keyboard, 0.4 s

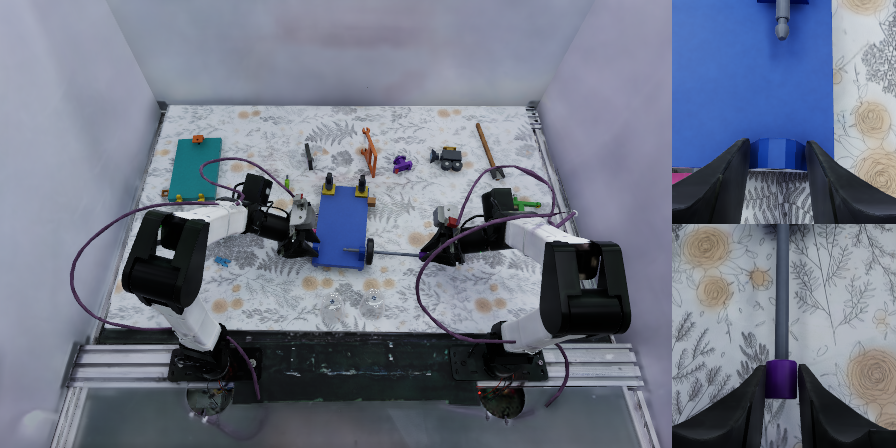R 199 873 429, -90 42 8, 9 0 100, 17. L -57 881 453, 90 42 -7, -7 -1 -100, 31. Camera 937, -1 86 50, 100 1 0

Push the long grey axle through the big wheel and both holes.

R> s1 x17 L> x31
